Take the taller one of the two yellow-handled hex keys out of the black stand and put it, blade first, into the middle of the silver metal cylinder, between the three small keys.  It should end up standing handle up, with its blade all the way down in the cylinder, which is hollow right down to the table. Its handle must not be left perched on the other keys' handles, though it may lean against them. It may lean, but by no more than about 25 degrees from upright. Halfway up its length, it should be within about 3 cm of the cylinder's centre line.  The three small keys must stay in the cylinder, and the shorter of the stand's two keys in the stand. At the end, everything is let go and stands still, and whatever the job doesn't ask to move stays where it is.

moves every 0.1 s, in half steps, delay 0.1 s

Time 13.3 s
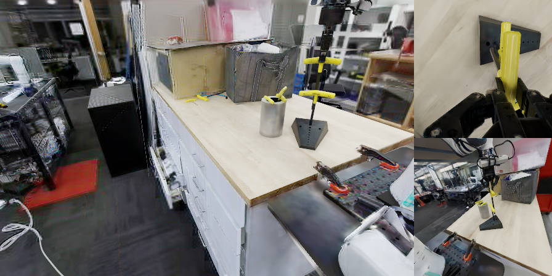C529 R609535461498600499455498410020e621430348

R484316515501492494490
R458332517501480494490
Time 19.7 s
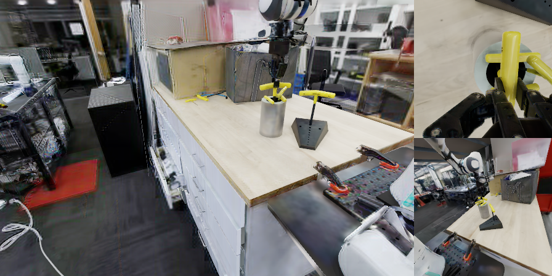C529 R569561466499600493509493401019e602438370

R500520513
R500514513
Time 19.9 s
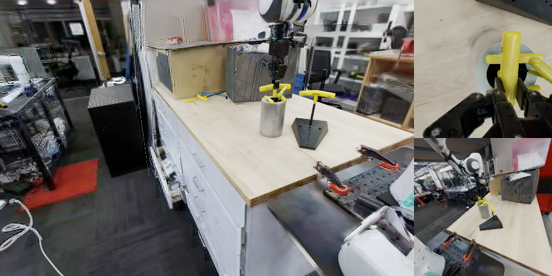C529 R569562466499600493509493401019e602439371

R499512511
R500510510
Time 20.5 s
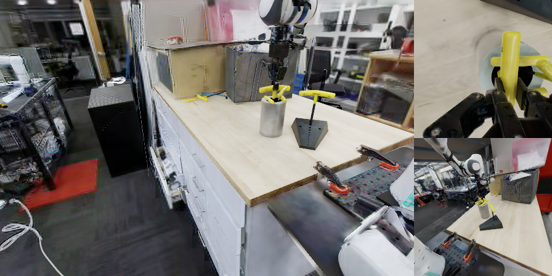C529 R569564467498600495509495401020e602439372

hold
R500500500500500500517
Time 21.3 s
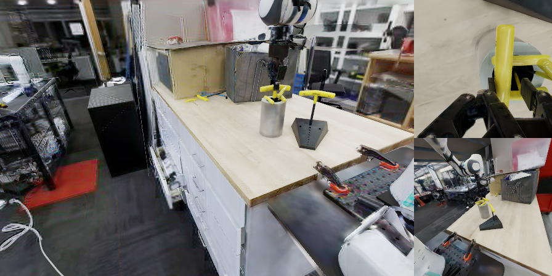C529 R569564467498600495509495401037e602439372

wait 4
R502488499
R502476499
R502448499
R502422499
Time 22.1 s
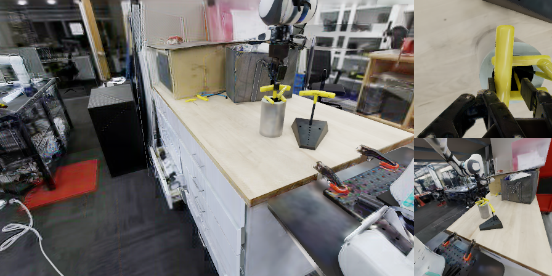C529 R569564467498600495509495401037e602439372

R502396496
R505380496
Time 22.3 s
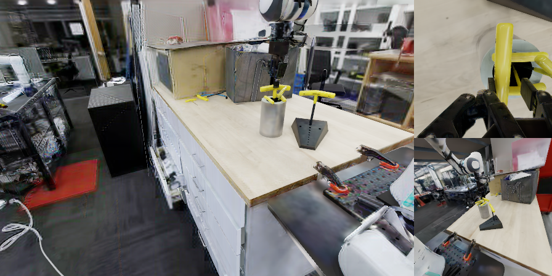C529 R568560468497600496509496400037e603438370

R508388497
R512402496
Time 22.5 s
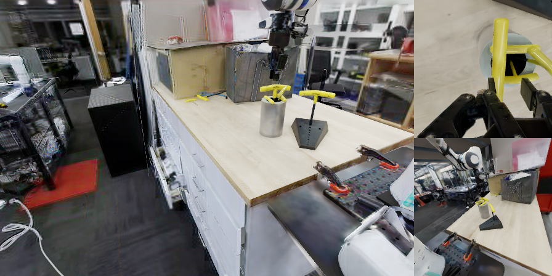C529 R567552468495600496510496401037e605436367

R515436496498502494500
R515464496497502492500
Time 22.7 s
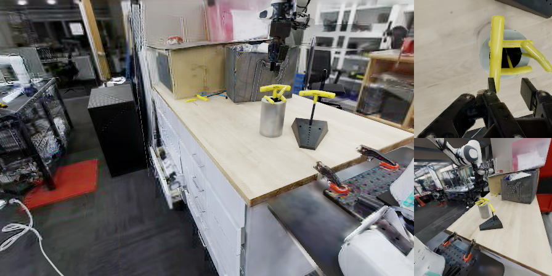C529 R567545467494600496510496401037e607435365

R513482497498504491500
R514490499498502491500
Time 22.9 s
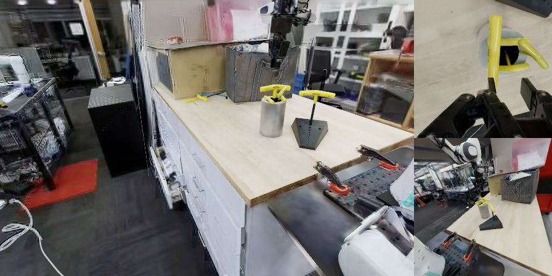C529 R567543467494600496510496401037e607435364

R513490500498502491500
R513490500498504491500
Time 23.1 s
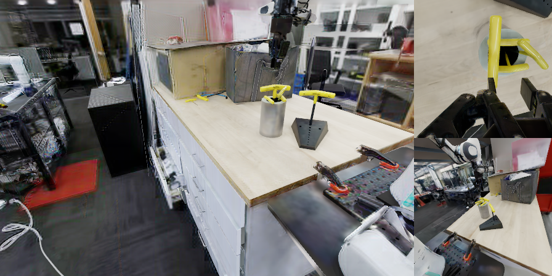C529 R568543467494600496510496401037e607435364

R508490501498504494500
R504492502
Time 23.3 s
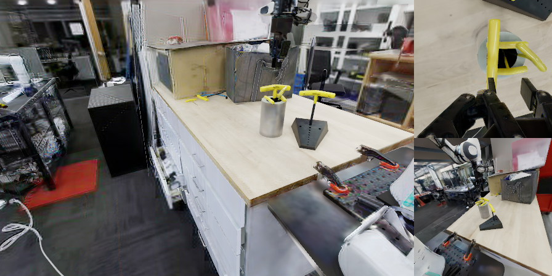C529 R569542467496600495510496401037e607435364

R501494502
hold
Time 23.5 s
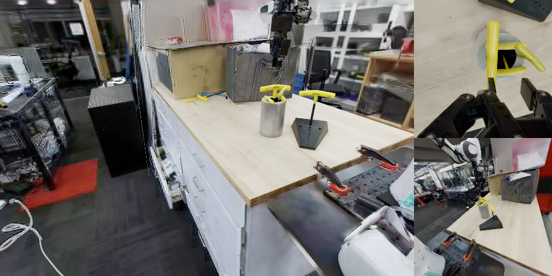C529 R569542467497600495509495401037e607435364

hold
hold
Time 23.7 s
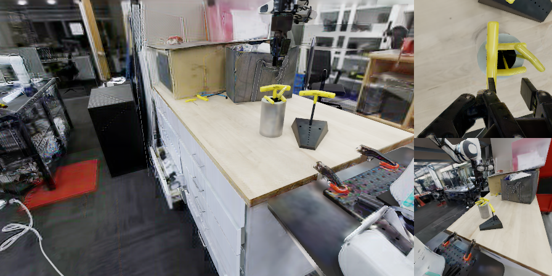C529 R569541467497600495509495400037e607435364

hold
hold
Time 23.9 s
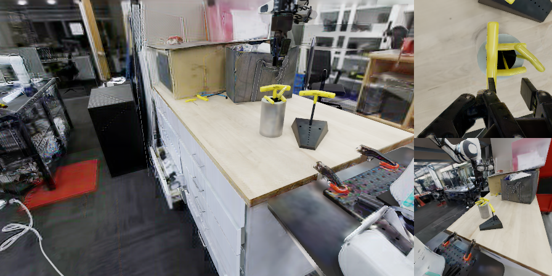C529 R569541467497600495508495400037e607435364

hold
hold
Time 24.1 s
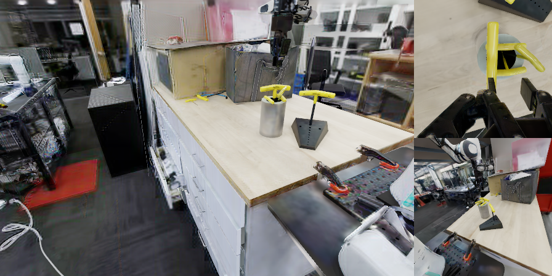C529 R569541467497600495508495400037e607435364

hold
hold
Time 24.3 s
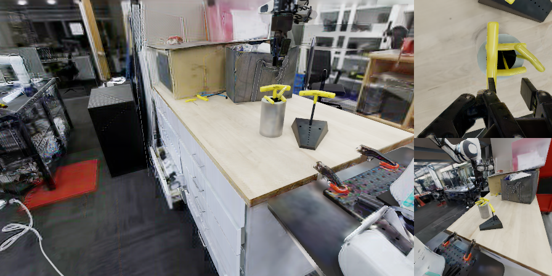C529 R569541467497600495508495400037e607435364

hold
hold
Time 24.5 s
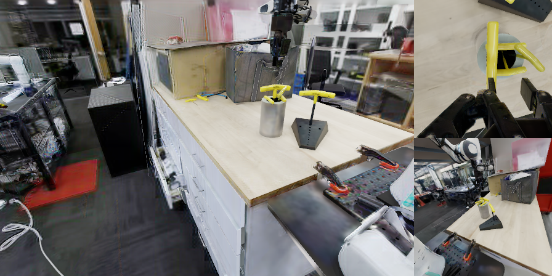C529 R569541467497600495509495400037e607435364

hold
hold
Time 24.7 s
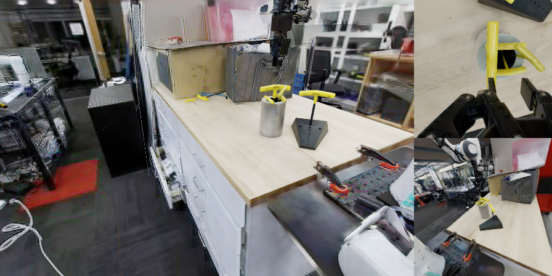C529 R569541467497600495509495400037e607435364

hold
hold
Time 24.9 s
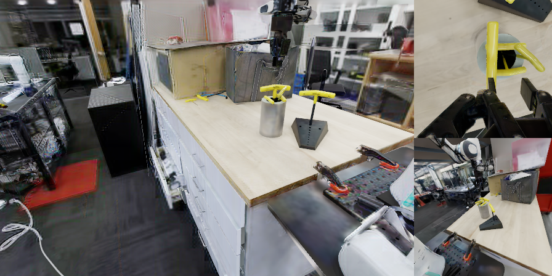C529 R569541467497600495509495400037e607435364

done
